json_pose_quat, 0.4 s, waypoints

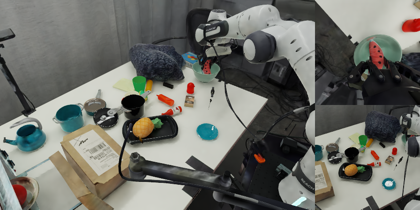R 668 -465 87, 9 -7 -99, 58 82 -1, 43. Camera 109 588 747, 52 -57 -64, -74 -67 0
{"arm": {"position": [0.668, -0.465, 0.087], "rotation": [0.053, 0.301, 0.952, -0.021], "gripper": 0.043}}

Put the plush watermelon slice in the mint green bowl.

{"arm": {"position": [0.675, -0.468, 0.080], "rotation": [0.058, 0.298, 0.953, -0.020], "gripper": 0.004}}
